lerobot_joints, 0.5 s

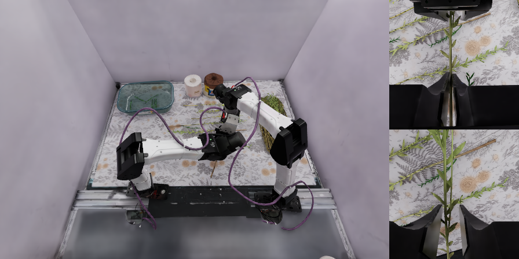R joints 39 115 106 -71 18 52, 334 -72 134, 34 -15 -93, -26 -96 6, 25. L joints -70 94 72 -28 -43 -39, 231 -40 155, 80 -19 -56, -24 -97 -2, 5. Camera -145 41 850, 51 7 -86, 9 -100 -3
{"right_j1.pos": 38.7, "right_j2.pos": 114.7, "right_j3.pos": 106.3, "right_j4.pos": -71.5, "right_j5.pos": 18.4, "right_j6.pos": 51.9, "right_grip.pos": 28, "left_j1.pos": -70.3, "left_j2.pos": 94.4, "left_j3.pos": 71.5, "left_j4.pos": -28.3, "left_j5.pos": -43.4, "left_j6.pos": -39.5, "left_grip.pos": 6}

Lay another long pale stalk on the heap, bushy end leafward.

{"right_j1.pos": 38.8, "right_j2.pos": 113.3, "right_j3.pos": 106.7, "right_j4.pos": -70.3, "right_j5.pos": 18.1, "right_j6.pos": 52.0, "right_grip.pos": 28, "left_j1.pos": -70.4, "left_j2.pos": 94.5, "left_j3.pos": 71.3, "left_j4.pos": -28.3, "left_j5.pos": -43.3, "left_j6.pos": -39.4, "left_grip.pos": 0}
